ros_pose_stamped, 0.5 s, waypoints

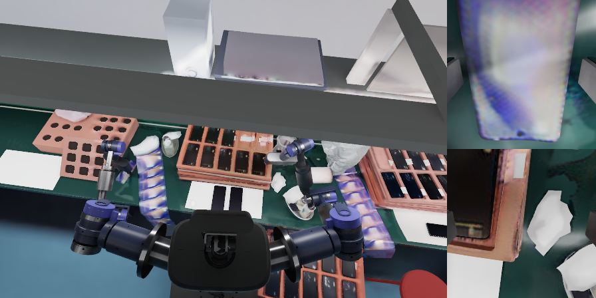R 470 -301 214, 31 0 -95, 0 -100 0, 88. L 489 600 18, 1 0 -100, -40 -92 0, 77. Camera -172 8 1371, 53 -1 -85, 2 -100 3
right_pose: {position: {x: 0.4699, y: -0.3014, z: 0.2142}, orientation: {x: 0.988, y: -0.002, z: 0.155, w: 0.001}}
right_gripper: {position: 0.0882}
left_pose: {position: {x: 0.4887, y: 0.6003, z: 0.0185}, orientation: {x: -0.979, y: 0.202, z: -0.005, w: 0.001}}
left_gripper: {position: 0.0774}

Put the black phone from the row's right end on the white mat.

right_pose: {position: {x: 0.4698, y: -0.3015, z: 0.2141}, orientation: {x: 0.988, y: -0.001, z: 0.156, w: 0.001}}
right_gripper: {position: 0.0867}
left_pose: {position: {x: 0.4891, y: 0.6006, z: 0.0163}, orientation: {x: -0.979, y: 0.205, z: -0.005, w: 0.000}}
left_gripper: {position: 0.0650}
